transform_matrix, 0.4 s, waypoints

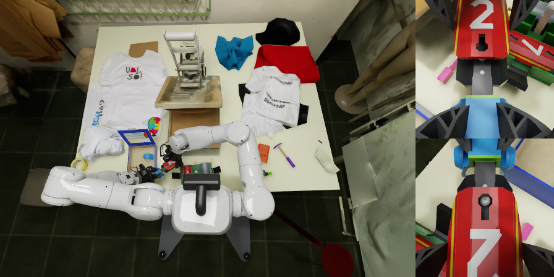R 240 197 132, -25 32 -91, 79 62 0, 64. L 175 280 133, 35 -45 -82, -79 -61 0, 30. Camera -15 -31 1343, 32 2 -95, 2 -100 -1
right matrix: -0.564 0.786 -0.252 0.240 0.718 0.618 0.320 0.197 0.408 0.000 -0.913 0.132; gripper: 0.064
left matrix: 0.505 -0.789 0.350 0.175 -0.649 -0.614 -0.448 0.280 0.568 0.000 -0.823 0.133; gripper: 0.030

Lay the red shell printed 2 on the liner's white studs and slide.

right matrix: -0.565 0.784 -0.257 0.239 0.711 0.621 0.329 0.199 0.418 0.003 -0.909 0.124; gripper: 0.062
left matrix: 0.504 -0.790 0.350 0.175 -0.648 -0.614 -0.451 0.279 0.571 0.000 -0.821 0.134; gripper: 0.000
